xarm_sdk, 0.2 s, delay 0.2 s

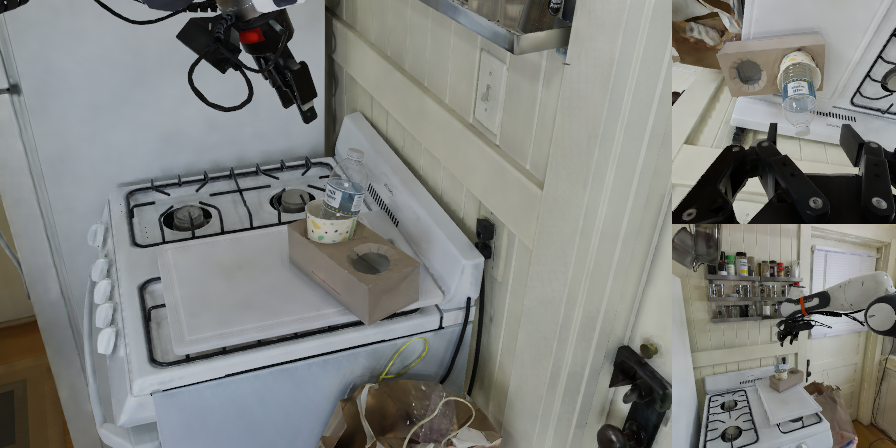R 730 -75 352, 35 -6 -93, 11 99 -3, 61. Camera 202 -880 779, 50 67 -55, 81 -59 1
arm.set_servo_cartesian([730.2, -75.1, 352.2, -178.4, 20.9, 174.3])
arm.set_gripper_position(600)

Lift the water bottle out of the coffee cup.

arm.set_servo_cartesian([789.1, -67.9, 338.3, -175.8, 21.8, 174.1])
arm.set_gripper_position(603)
